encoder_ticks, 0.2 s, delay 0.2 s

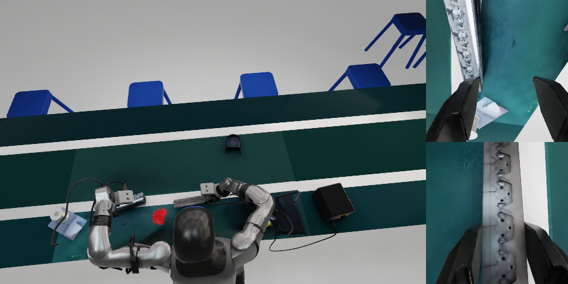R joints -79 -48 93 12 55 3 38, 269 -20 29, -6 66 -75, 100 6 -3, 35. L joints -97 105 -88 3 -8 15 -84, 220 349 147, -2 9 -100, -97 -23 0, 51. Camera -98 -43 1153, 51 -3 -86, -9 -100 -2
1146,1497,3108,2183,2673,2085,2482,35,944,3241,1044,2084,1955,2217,1091,51

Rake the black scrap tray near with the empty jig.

1060,1456,3091,2156,2642,2096,2485,0,944,3241,1044,2084,1955,2217,1091,52
